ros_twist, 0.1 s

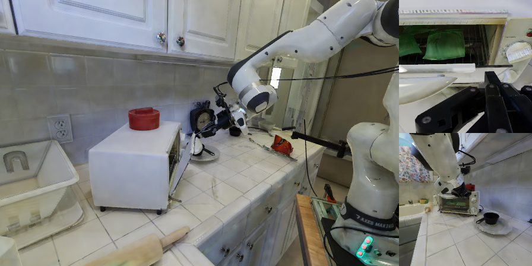R 594 -71 165, 78 25 -57, 30 -95 -1, 0. Camera 348 647 435, 29 -90 -31, -94 -33 6

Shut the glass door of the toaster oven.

twist: {linear: {x: 0.039, y: 0.015, z: 0.009}, angular: {x: 0.00, y: 0.00, z: 0.00}}
gripper: {position: 0.000}
